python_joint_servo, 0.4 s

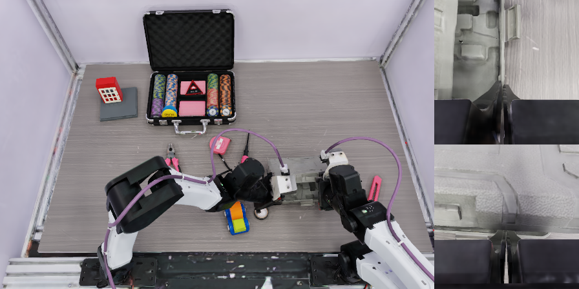R joints 18 41 17 -23 8 7, 205 -256 52, 69 8 -72, 14 -99 1, 0. L joints -60 113 54 27 22 15, 189 -139 33, 6 -86 -50, -100 -7 -1, 4. Camera -156 19 971, 49 2 -87, 0 -100 -2
right.servo_j([0.310, 0.717, 0.290, -0.393, 0.135, 0.129])
right.gripper.move(0.000)
left.servo_j([-1.055, 1.981, 0.938, 0.467, 0.384, 0.254])
left.gripper.move(0.004)

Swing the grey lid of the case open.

right.servo_j([0.236, 0.912, 0.550, -0.361, 0.081, 0.076])
left.servo_j([-1.054, 1.981, 0.938, 0.465, 0.382, 0.253])
left.gripper.move(0.000)
